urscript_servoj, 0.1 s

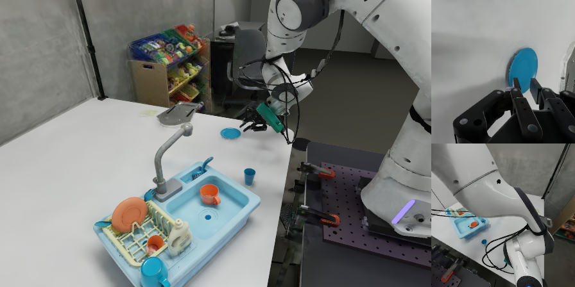R joints -20 57 -30 -110 119 129 -48, 477 -426 55, 69 1 -72, 72 -1 69, 23. Camera 289 549 640, 26 -78 -57, -95 -32 0
servoj([-0.3442, 0.9972, -0.5267, -1.9152, 2.0706, 2.2475, -0.8424])
rq_move(190)

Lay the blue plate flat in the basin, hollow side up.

servoj([-0.3562, 1.0343, -0.5141, -1.8822, 2.1154, 2.2451, -0.8724])
